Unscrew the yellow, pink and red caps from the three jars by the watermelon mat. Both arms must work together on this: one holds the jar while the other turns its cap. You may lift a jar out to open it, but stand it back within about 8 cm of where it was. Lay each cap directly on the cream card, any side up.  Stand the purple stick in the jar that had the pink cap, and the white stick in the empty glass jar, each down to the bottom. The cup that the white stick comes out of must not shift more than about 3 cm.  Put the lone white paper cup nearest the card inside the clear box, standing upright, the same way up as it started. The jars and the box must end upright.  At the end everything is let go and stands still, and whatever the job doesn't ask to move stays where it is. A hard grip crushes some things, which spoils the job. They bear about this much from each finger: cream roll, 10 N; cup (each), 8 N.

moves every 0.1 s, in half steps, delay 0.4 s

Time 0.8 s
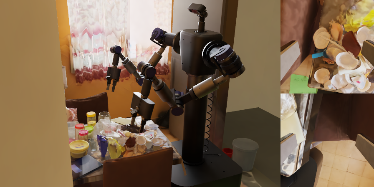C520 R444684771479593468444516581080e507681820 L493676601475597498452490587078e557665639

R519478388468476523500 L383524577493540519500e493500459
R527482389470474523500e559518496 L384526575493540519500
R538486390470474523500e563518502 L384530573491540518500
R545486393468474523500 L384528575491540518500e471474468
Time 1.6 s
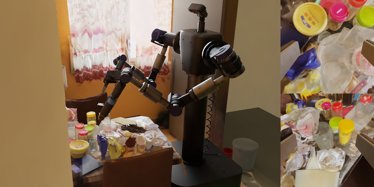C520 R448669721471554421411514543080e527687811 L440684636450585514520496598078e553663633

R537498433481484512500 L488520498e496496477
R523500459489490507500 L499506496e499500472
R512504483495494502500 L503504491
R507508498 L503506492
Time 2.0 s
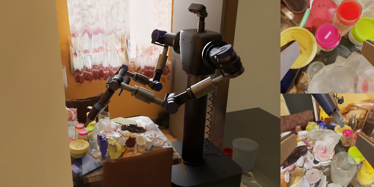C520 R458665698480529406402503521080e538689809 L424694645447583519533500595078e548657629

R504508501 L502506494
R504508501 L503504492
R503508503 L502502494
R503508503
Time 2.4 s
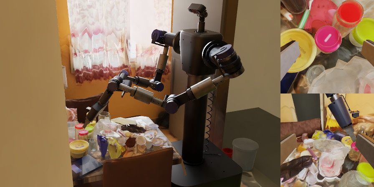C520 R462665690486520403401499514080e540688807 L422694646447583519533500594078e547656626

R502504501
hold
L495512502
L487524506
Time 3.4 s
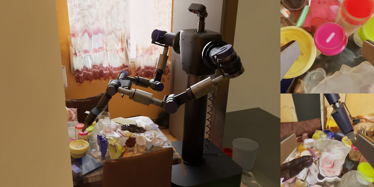C520 R463665690486520403401499514080e540688807 L419703646447583518532499595078e547656626

L496506501
hold
hold
hold
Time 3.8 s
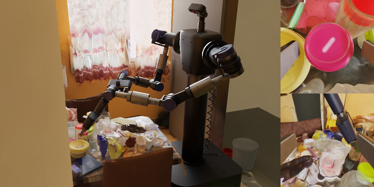C520 R463665690486520403401499514080e540688807 L416710648447583518532500595078e544653626

L500498500500500500495
L500498500500500500495
L500500500500500500490
L500500500500500500490
L500500500500500500490
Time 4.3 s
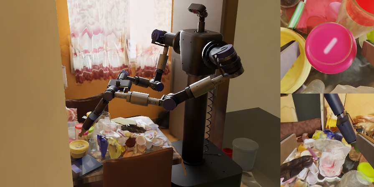C520 R463665690486520403401499514080e540688807 L415710648447583518532500595076e544652626

L500502500500500500490
L500500500500500500490
L499498502500500500490
L500500500500500500495
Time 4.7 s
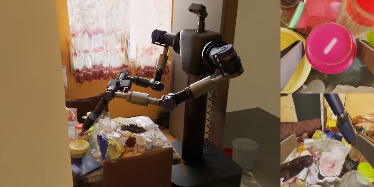C520 R463665690486520403401499514080e540688807 L415710648447583518532500595063e544652626

L500500500500500500495
L500500500500500500495
L500500500500500500505
hold
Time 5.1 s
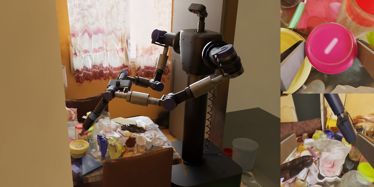C520 R463665690486520403401499514080e540688807 L415710648447583518532500595060e544652626

hold
L500490500
L500478500
L500454500
L500436500
L503410503
L509390503
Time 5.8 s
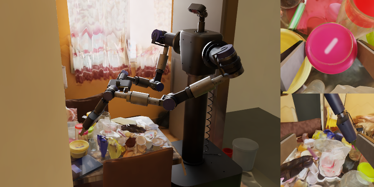C520 R463665690486520403401499514080e540688807 L415709648447583518532500595060e544652626

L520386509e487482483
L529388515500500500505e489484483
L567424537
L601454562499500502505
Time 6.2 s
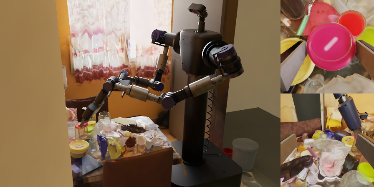C520 R463665690486520403401499514080e540688807 L416693649447583518532500595058e542650625

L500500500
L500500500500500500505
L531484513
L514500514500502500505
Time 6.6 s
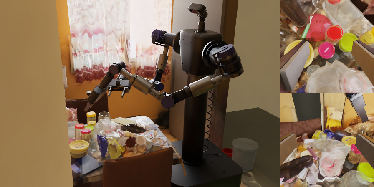C520 R463665690486520403401499514080e540688807 L427671654446582518532500595052e542649624

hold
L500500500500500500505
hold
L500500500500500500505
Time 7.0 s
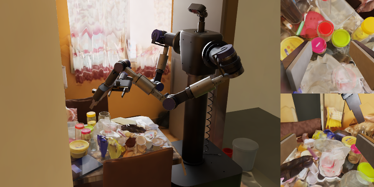C520 R463665690486520403401499514080e540688807 L430670658447583518533500595045e544652626

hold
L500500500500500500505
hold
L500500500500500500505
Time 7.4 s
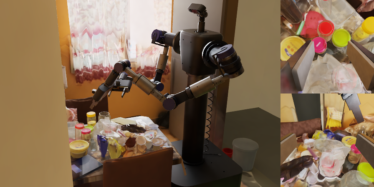C520 R463665690486520403401499514080e540688807 L430670658447583518532500595039e544652626

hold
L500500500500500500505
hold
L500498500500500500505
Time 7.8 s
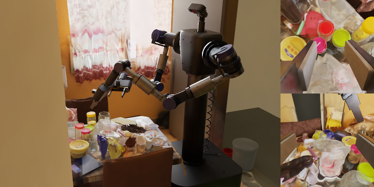C520 R463665690486520403401499514080e540688807 L430670658447583518532500595033e544652626

hold
L500500500500500500505
hold
L500500500500500500505
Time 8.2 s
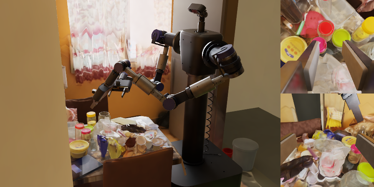C520 R463665690486520403401499514080e540688807 L430670658447583518532500595027e544652626

hold
L501500498500500500505
hold
L500500500500500500505
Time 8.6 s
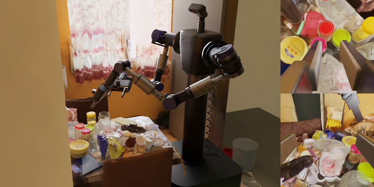C520 R463665690486520403401499514080e540688807 L430670658447583518532500595021e544652626

hold
L500500500500500500505
hold
L500500500500500500505
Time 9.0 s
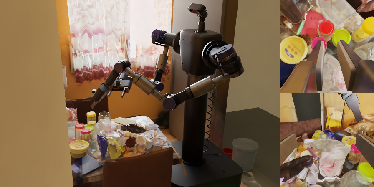C520 R463665690486520403401499514080e540688807 L430670658447583518532500595014e544652626

hold
L500500500500500500505
hold
L500500500500500500505
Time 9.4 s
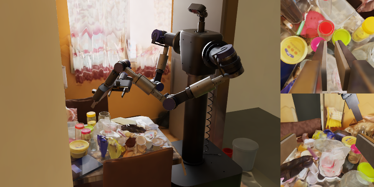C520 R463665690486520403401499514080e540688807 L430670658447583518532500595008e544652626

hold
L500500500500500500505
hold
hold
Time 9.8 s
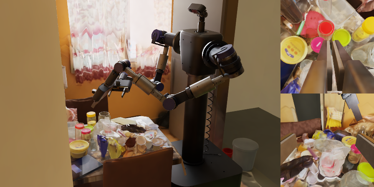C520 R463665690486520403401499514080e540688807 L430670658447583518532500595002e544652626

L497512497500500500540
L495524492500500500540
L488550485500500500540
L484570479500500500539e510514472
L484578475501500498524e512512468
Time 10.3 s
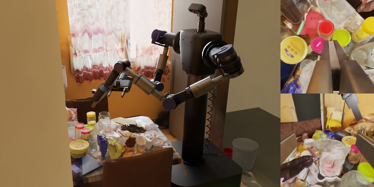C520 R463665690486520403401499514080e540688807 L430671657447583518532500595009e544652625

L484578475
L487554483
L493534491
L497516497
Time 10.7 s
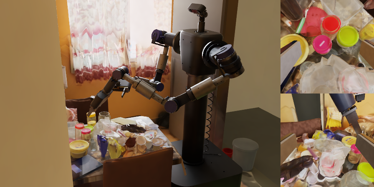C520 R463665690486520403401499514080e540688807 L427682654446582518532500595076e546655622

hold
hold
hold
L497510501
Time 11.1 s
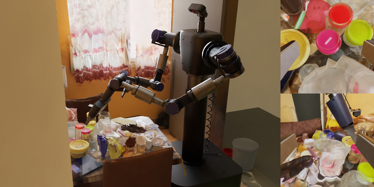C520 R463665690486520403401499514080e540688807 L425692651447583518532500595078e548656620

L496518501
L490540505
L483558507
L483554507
L485540507
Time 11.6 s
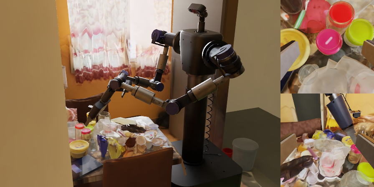C520 R463665690486520403401499514080e540688807 L424694650447583518532500595078e548657620

L487532506e491488495
L485526505e488486493
L489518502
L493510502
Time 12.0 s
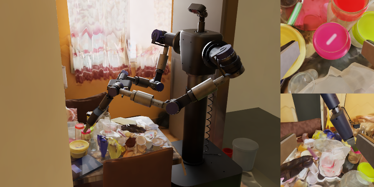C520 R463665690486520403401499514080e540688807 L421705651447583518531499595078e548657621

L497502503
hold
hold
hold
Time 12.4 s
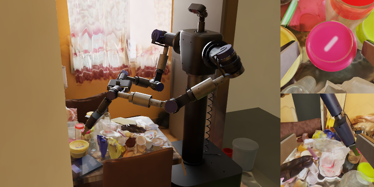C520 R463665690486520403401499514080e540688807 L419710652447583518532500595078e546655621

L500500500498500499495
L500500500498500499495
L500500500500500500490
L500500500500500500490
L500500500500500500490
L501502498500500500490
